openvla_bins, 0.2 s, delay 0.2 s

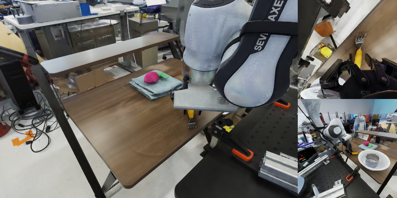R 139 38 561, 8 61 79, -99 -4 14, 42. Camera 381, -2 -82 -58

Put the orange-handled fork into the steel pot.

128 128 128 128 128 128 124
